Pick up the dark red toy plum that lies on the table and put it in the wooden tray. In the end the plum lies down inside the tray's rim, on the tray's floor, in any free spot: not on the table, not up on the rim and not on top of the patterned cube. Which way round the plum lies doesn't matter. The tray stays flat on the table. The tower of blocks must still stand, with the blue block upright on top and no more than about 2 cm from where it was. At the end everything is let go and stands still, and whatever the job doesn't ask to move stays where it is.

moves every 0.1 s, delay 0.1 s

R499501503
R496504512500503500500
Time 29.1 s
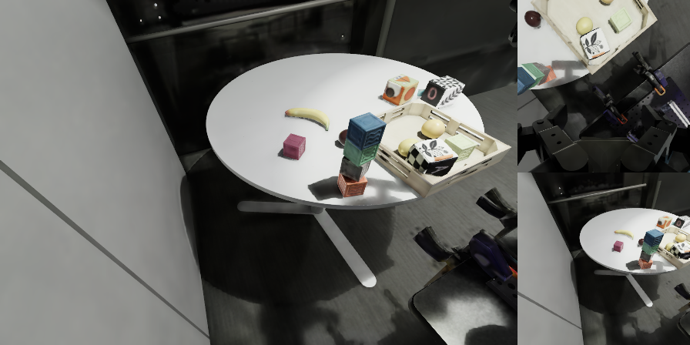C546 R599544348501600500596500473085

R492508525500507500500
R486515542500512500500
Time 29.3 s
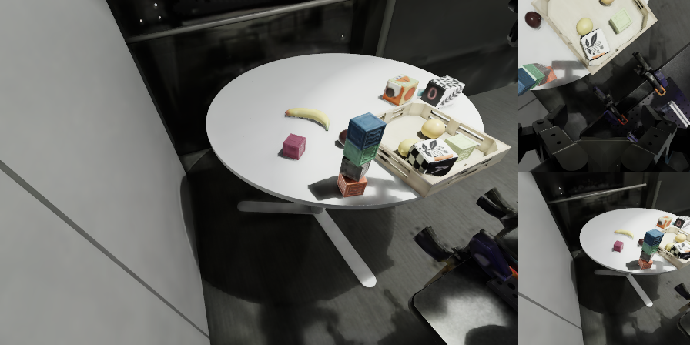C546 R599544350501600500596500471085

R479524558500517500500
R471534572500521500500
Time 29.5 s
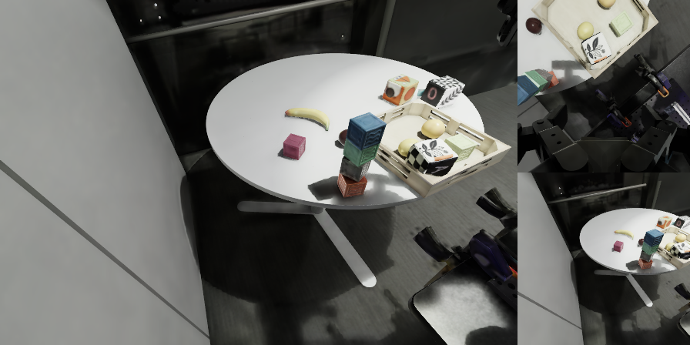C546 R597545353501600500595500468085

R463546583500525500500
R455559590500528500500
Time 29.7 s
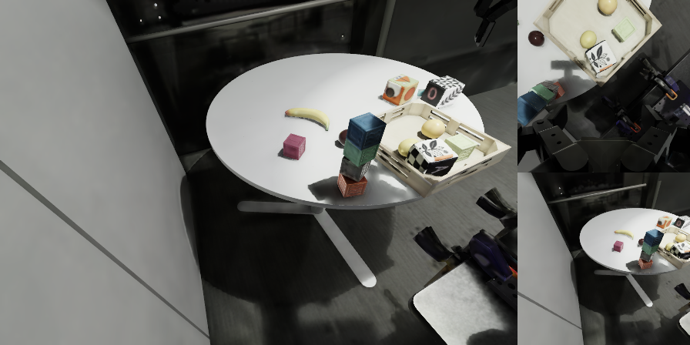C546 R593550364501600500591500458085

R448572593500530500500
R458560571500524500500
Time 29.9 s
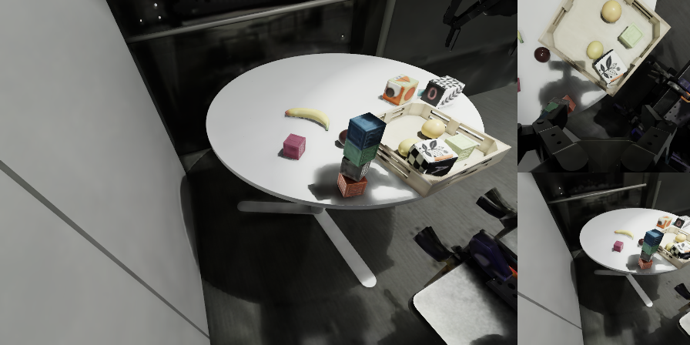C546 R588557375501600500585500447085

R453570569500525501500
R449580565500525501500
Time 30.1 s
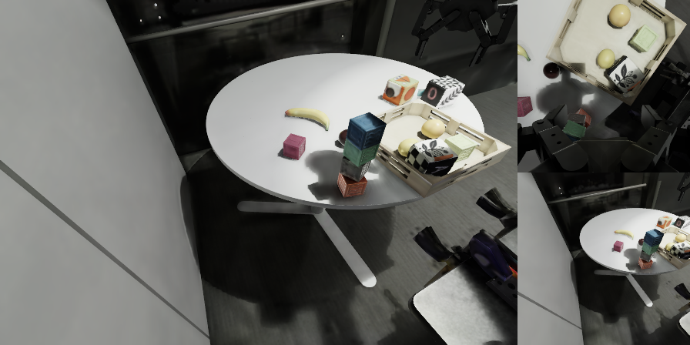C546 R584563383501600500580500440085

R442593564500528501500
R453576549499522500500
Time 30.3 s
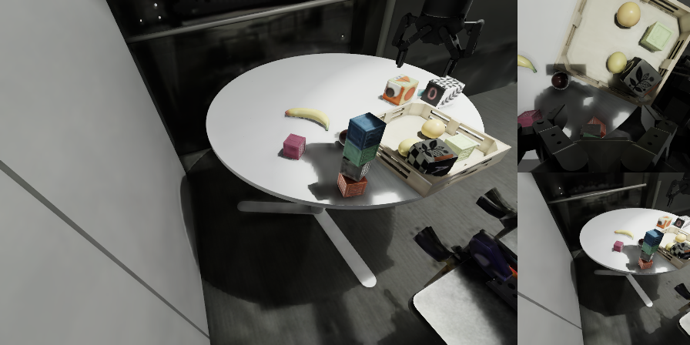C546 R576574393500600501571500430085

R451583544499522500500
R452585537499522500500
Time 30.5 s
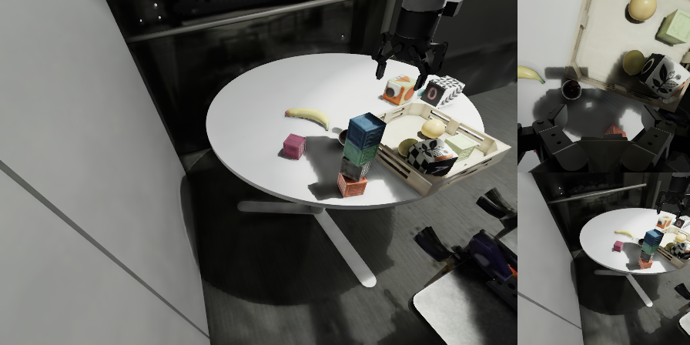C546 R572582398500600500566500425085

R451590533499522500500
R453588527500521500500
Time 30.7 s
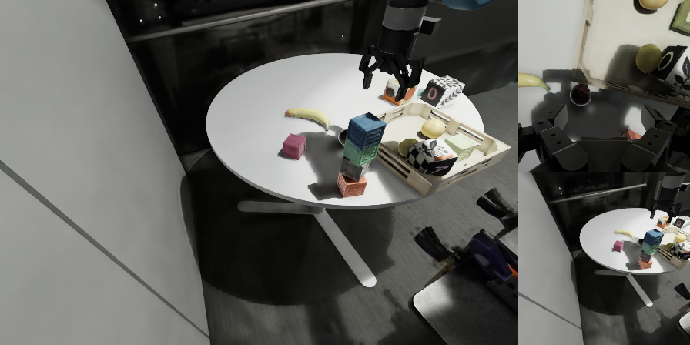C546 R566591403500600500559500419085

R459578520500518500500
R469560513500513500500
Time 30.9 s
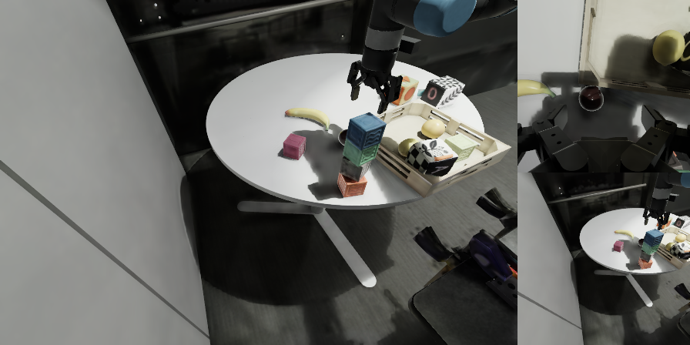C546 R560602406500600500551500414085

R480540507500508500500
R488524503500505500500
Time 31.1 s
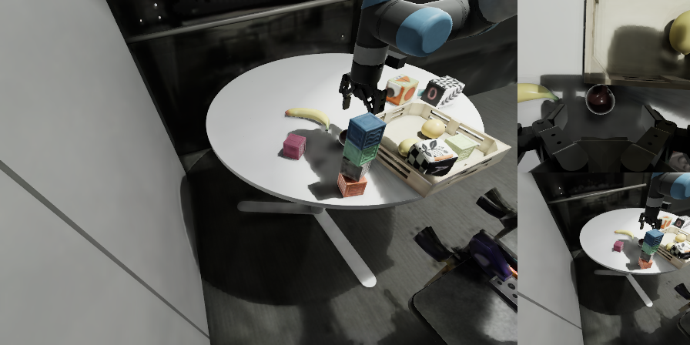C546 R556611409500600500545500410085

R494513501
R496507500
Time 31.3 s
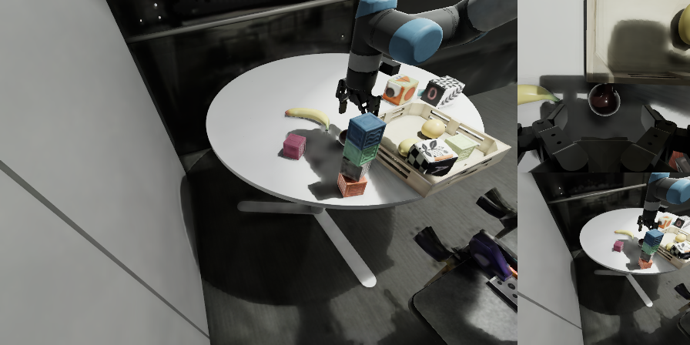C546 R555614409500600500543500410085

R498504499
R499503499
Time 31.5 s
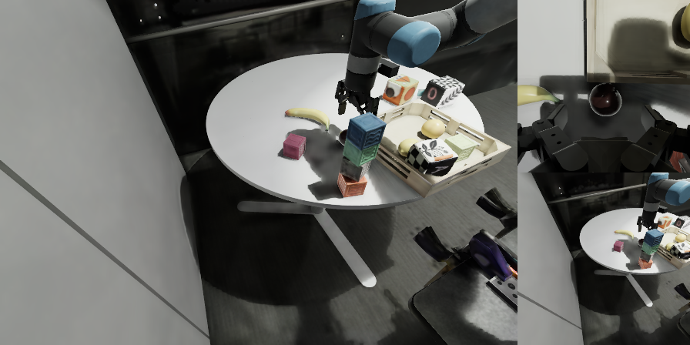C546 R554614409500600500543500410085

R499502499
hold
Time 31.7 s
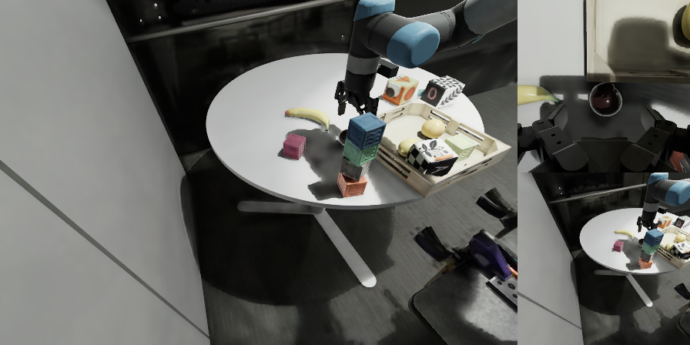C546 R554614409500600500542500409085

hold
hold
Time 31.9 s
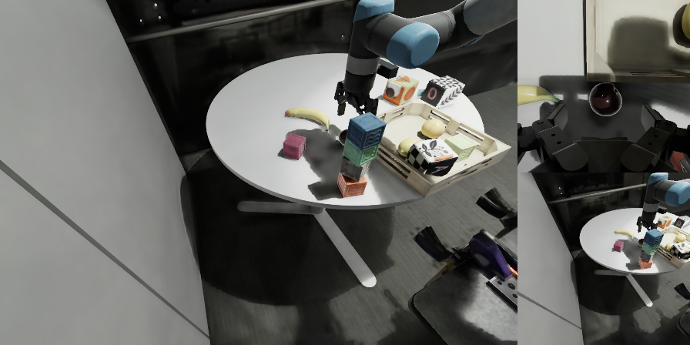C546 R554615409500600500542500409085

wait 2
R500506500
R500511499
R500516499
R500519499
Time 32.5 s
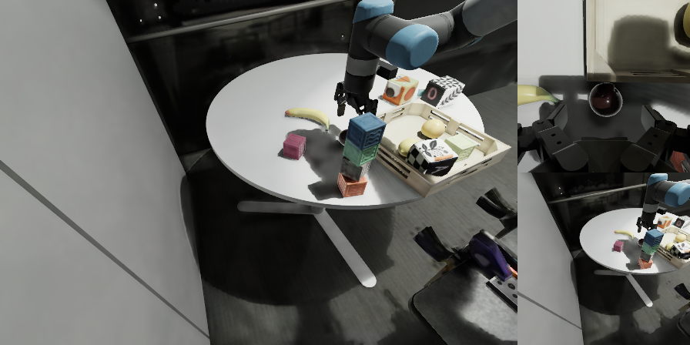C546 R554616409500600500542500409085

R500520498
R500519498
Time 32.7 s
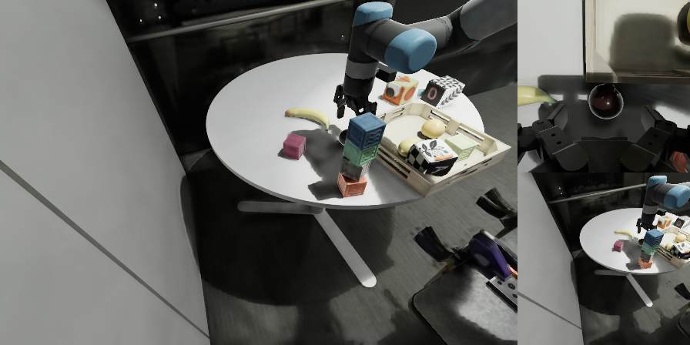C546 R554618409500600500542500409085

R500515498
R500514498
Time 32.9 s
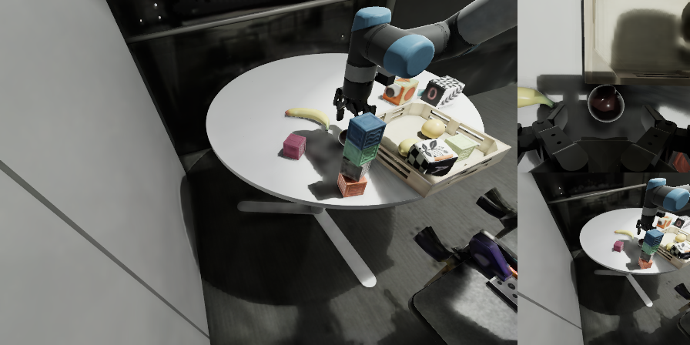C546 R554620409500600500542500409085

R500513498
R500513498
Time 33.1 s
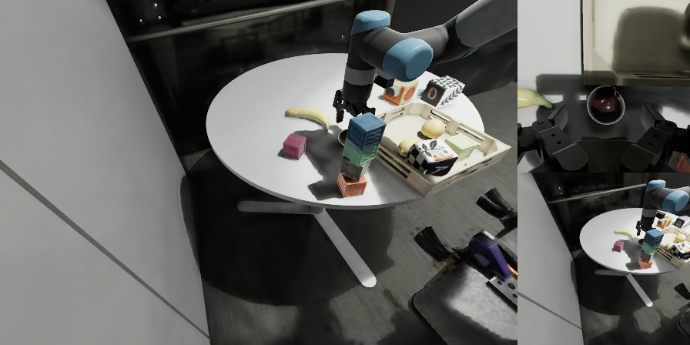C546 R554621409500600500543500409085

R500512498
R501512498
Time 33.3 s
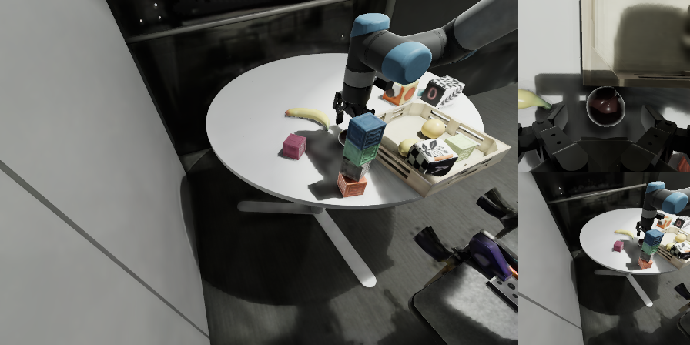C546 R554623409500600500543500409085

R501511498
R501510498
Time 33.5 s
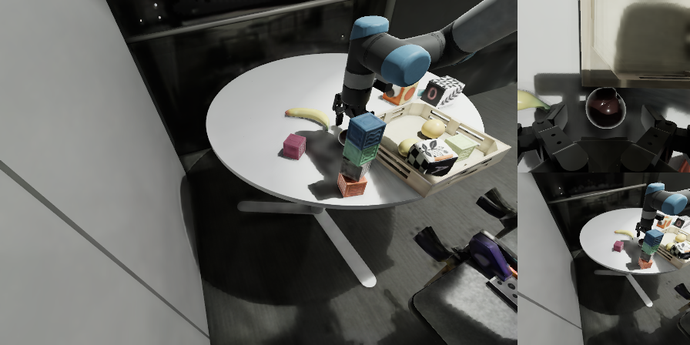C546 R554624409500600500543500409085

R500509498
R500508498
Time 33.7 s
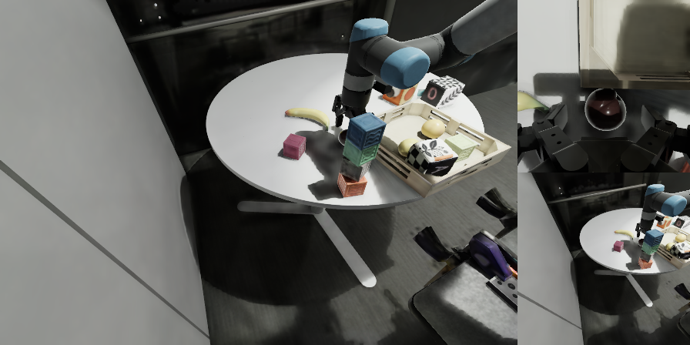C546 R554625409500600500543500409085

R500508499
R500507499
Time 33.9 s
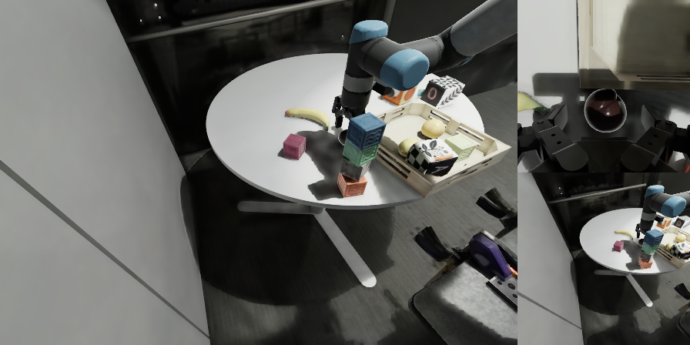C546 R554626409500600500543500409085

R501507499
R501506498
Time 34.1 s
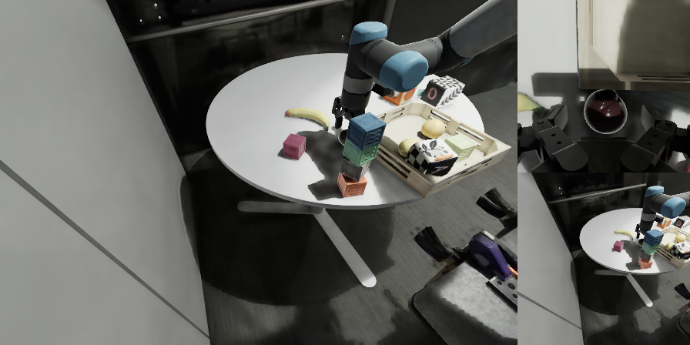C546 R554627409500600500543500409085

R501506498
R501506498
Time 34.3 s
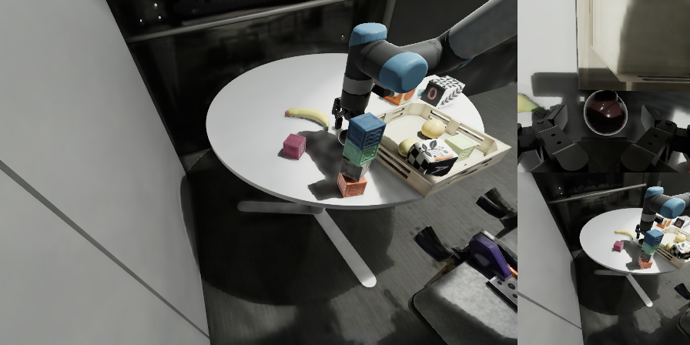C546 R554627409500600500543500409085

R501506498
R500505499
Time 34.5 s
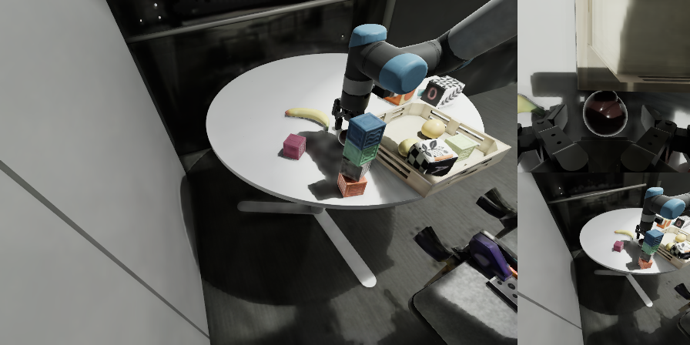C546 R554628409500600500543500409085

R500505499
R500503499499500500460
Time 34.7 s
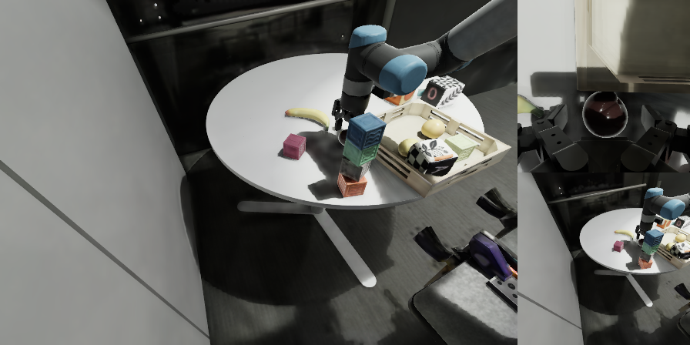C546 R554628409500600500543500409085

R501502499499500500460
R501500499499500500460
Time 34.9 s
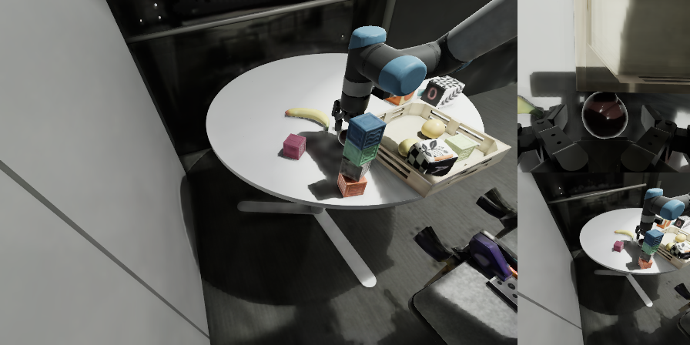C546 R554629408500600500543500409084

R501499499500500500460
R501498500500500500460
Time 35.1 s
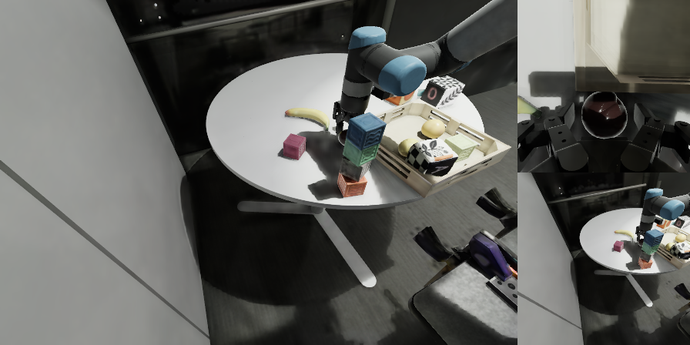C546 R554629408500600500543500410061

R500497500500500500460
R501498500500500500460
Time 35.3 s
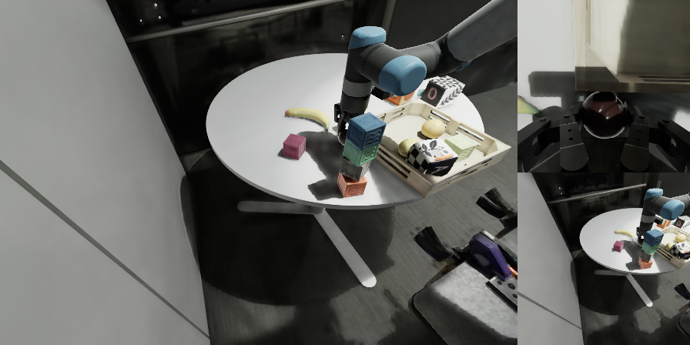C546 R554629408500600500543500410046

R501498500500500500460
R501498500500500500460
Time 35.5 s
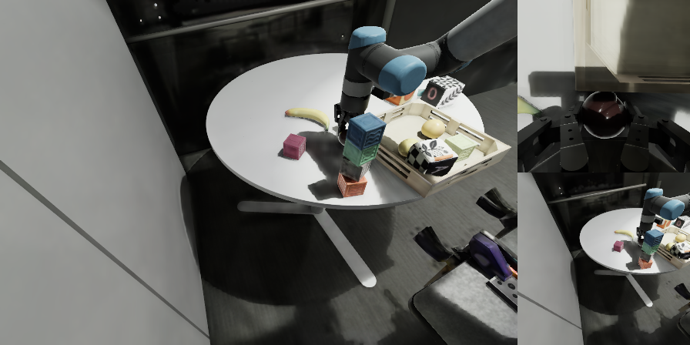C546 R554629408500600500543500410045

hold
hold
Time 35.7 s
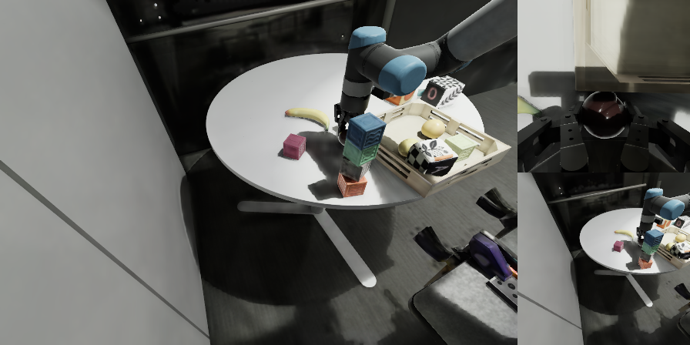C546 R554629408500600500543500410045

hold
hold
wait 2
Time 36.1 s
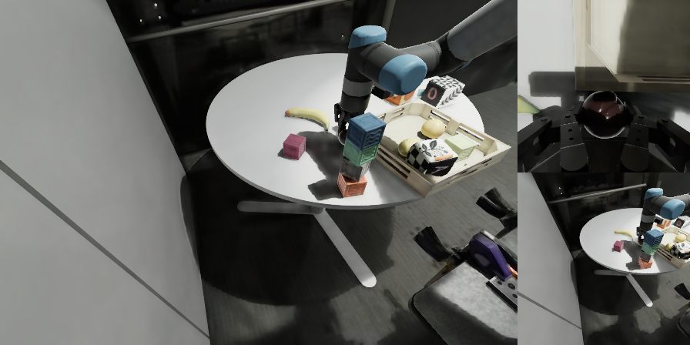C546 R554628408500600500543500410045

R500494500
R500488500
R500483500
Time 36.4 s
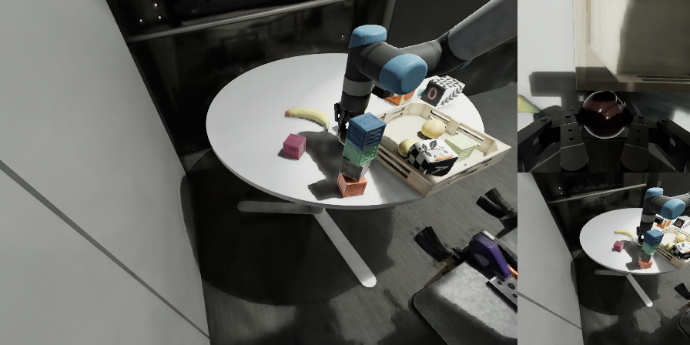C546 R554628408500600500543500410045

R500479500
R500477501
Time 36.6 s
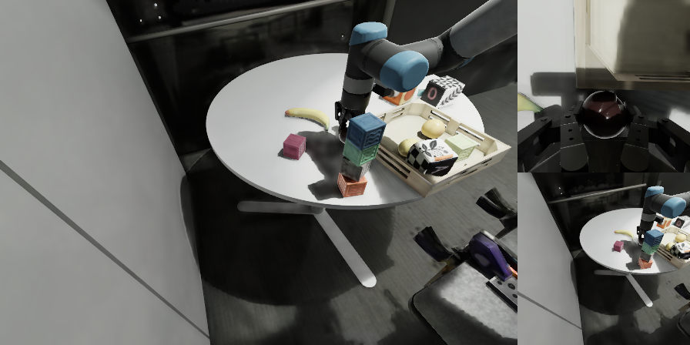C546 R554626408500600500543500410045

R500476501
R500475502
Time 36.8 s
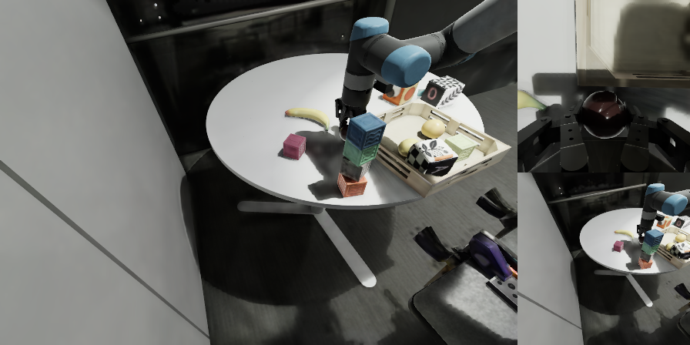C546 R554624408500600499543499410045

R500475502
R499475502
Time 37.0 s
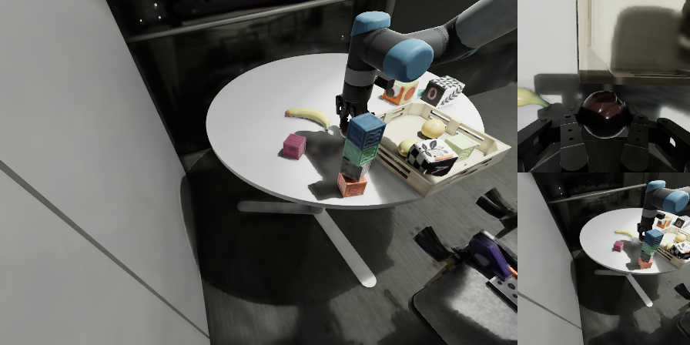C546 R554620408500600499543499410045

R499475502
R499474502
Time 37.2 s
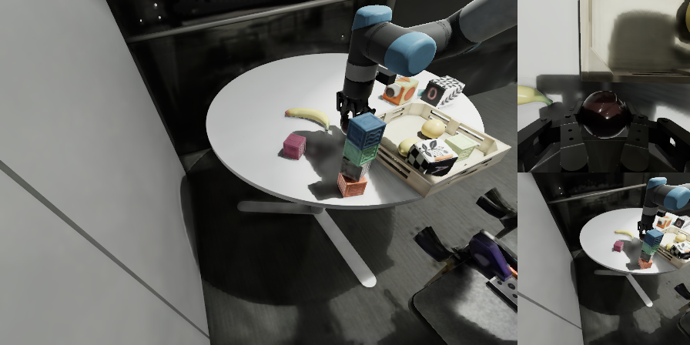C546 R554618408500600499543499410045

R499474502
R499474501
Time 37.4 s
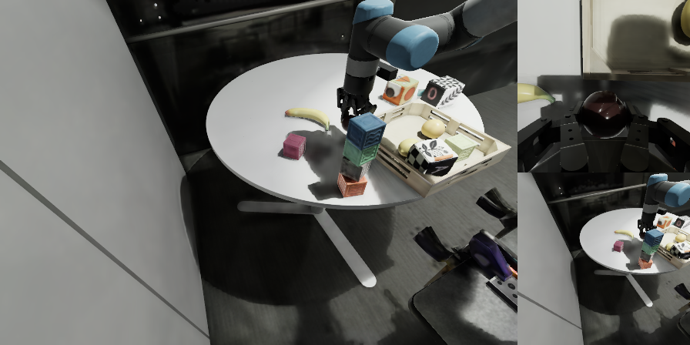C546 R554615408500600499543499410045

R499475501
R499481501
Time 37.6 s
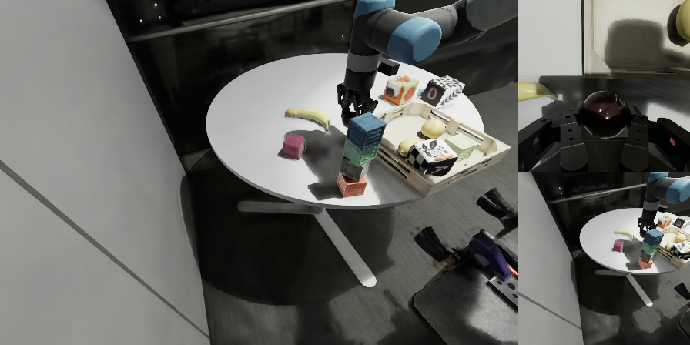C546 R554612408500600499543499410045

R499487502
R499492502
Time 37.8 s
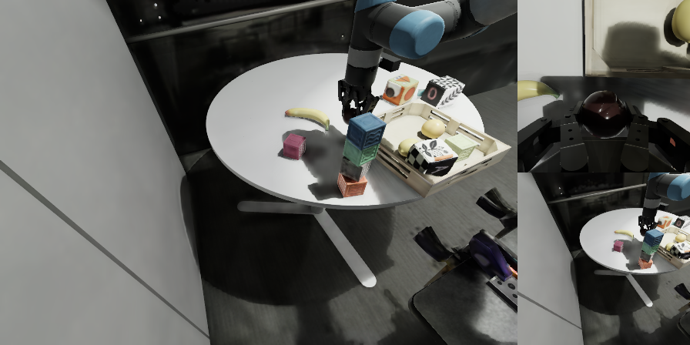C546 R554609408500600499543499410045

R499495502
R499497502
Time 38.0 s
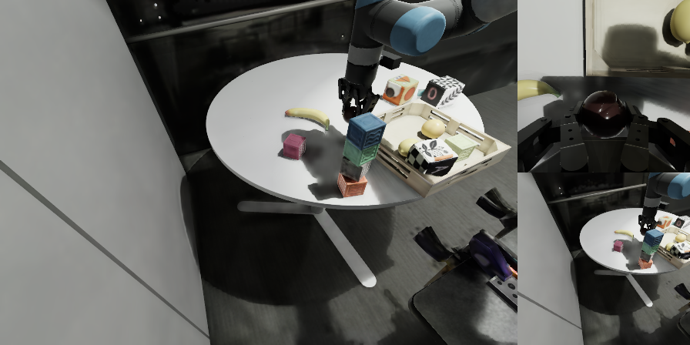C546 R554608408500600499543499410045

R499498501
hold
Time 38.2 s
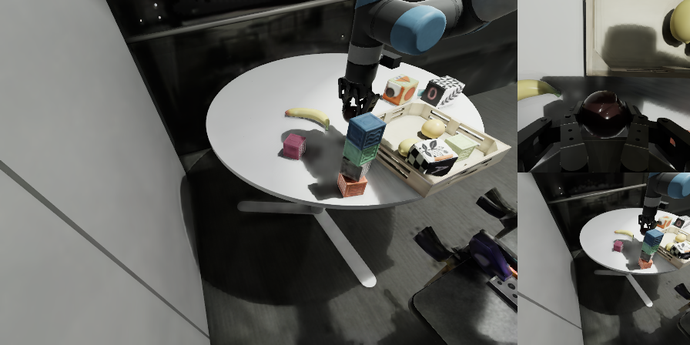C546 R554608408500600499543499410045

hold
hold
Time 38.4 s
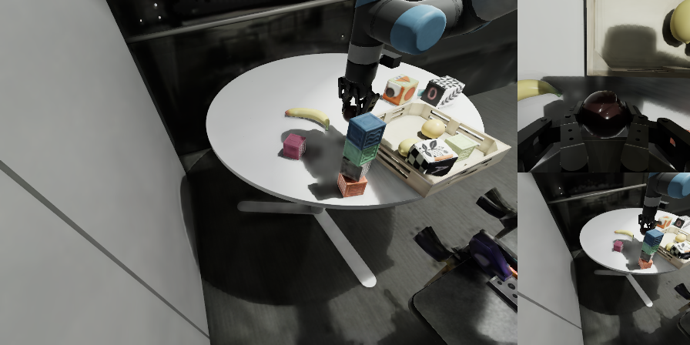C546 R554608408500600500543500410045

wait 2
R503501501500499500490
R510501502500496500490
R521500505500491500490
R534500507500486500490
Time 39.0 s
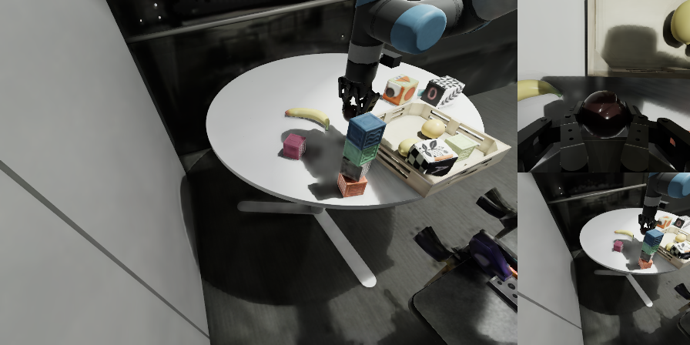C546 R554607408500600500544500410045

R547501509500481500490
R558501510500477500490
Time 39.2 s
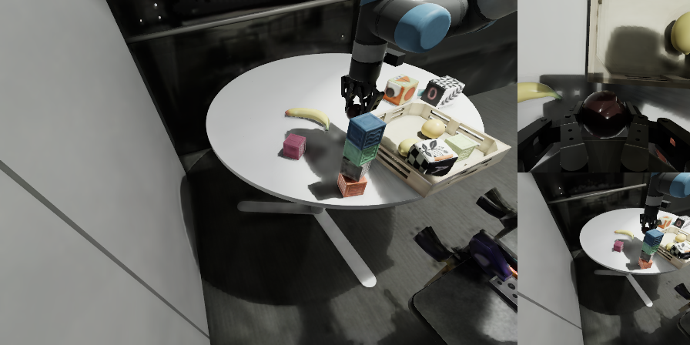C546 R558607409500600500548500412045

R565501509500473500490
R569501508500472500490
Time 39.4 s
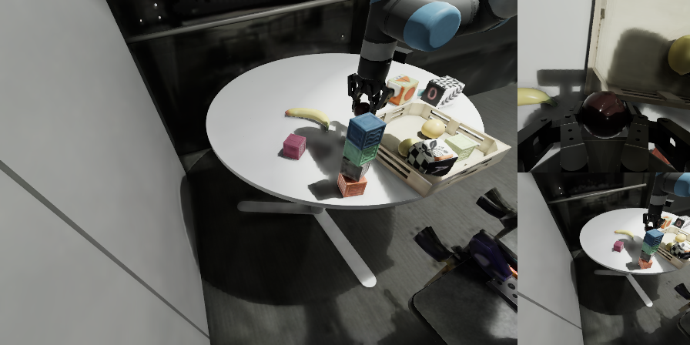C546 R564607411500600500556500417045

R570501506500471500490
R567502504500472500490
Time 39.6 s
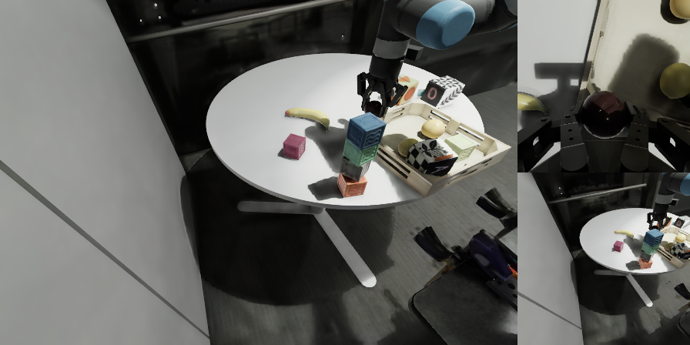C546 R572607412500600500565500424045

R561502502500475500490
R552502500500479500490
